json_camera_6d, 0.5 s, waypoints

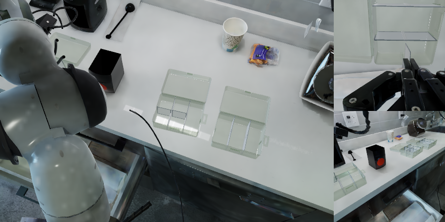R -477 -191 1059, -12 40 91, -35 84 -41, 1. Camera 962, 0 -45 -89
{"arm": {"position": [-0.477, -0.191, 1.059], "rotation": [0.929, 0.368, -0.040, -0.351, 0.841, -0.412], "gripper": 0.001}}

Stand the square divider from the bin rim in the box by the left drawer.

{"arm": {"position": [-0.472, -0.189, 1.060], "rotation": [0.926, 0.375, -0.041, -0.358, 0.837, -0.414], "gripper": 0.000}}
